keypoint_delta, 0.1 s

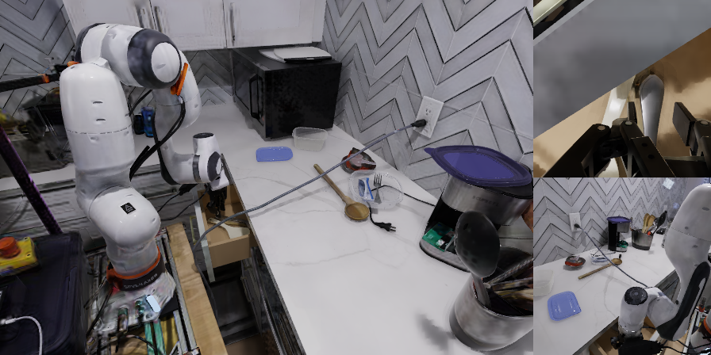R -195 726 795, 4 100 0, 26 -1 96, 39. Camera 582, 0 57 82, 100 1 0

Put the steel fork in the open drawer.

R494462504501501504498501496
